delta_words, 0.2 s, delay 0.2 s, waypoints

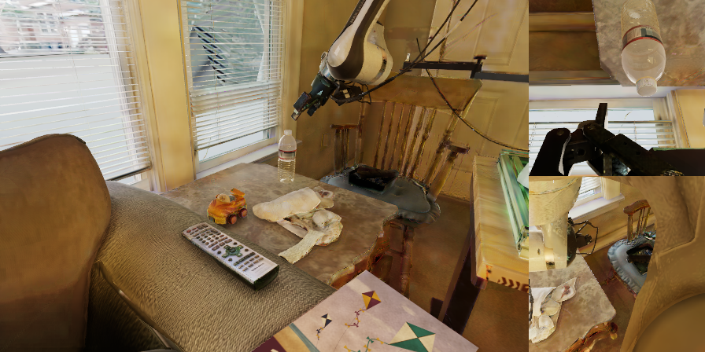R 125 212 980, -43 82 38, -65 0 -76, 88. Camera 460, 0 40 92, 100 -1 0

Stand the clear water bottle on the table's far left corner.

R left 12 down 4 away 9 tipaway 1 tipleft 1
